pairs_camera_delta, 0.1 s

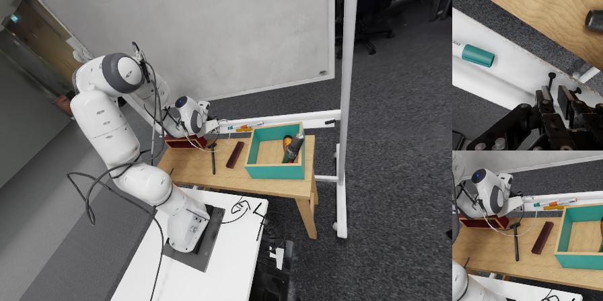R -72 -139 1126, 40 25 88, -85 47 25, 16. Camera 700, -41 -59 -69

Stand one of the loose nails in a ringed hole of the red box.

position x=+4 y=+4 z=+16 rotation rx=+0.3 ry=+0.4 rz=+0.7 grip=-1
